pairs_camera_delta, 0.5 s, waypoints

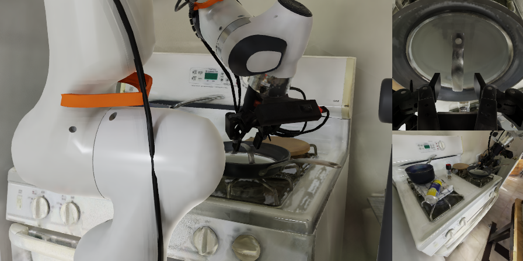R 114 33 1034, -19 74 64, -92 9 -37, 50. Camera 358, 0 -98 -22

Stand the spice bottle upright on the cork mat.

position x=+2 y=-48 z=-14 rotation rx=-0.5 ry=-2.8 rz=-0.4 grip=+1
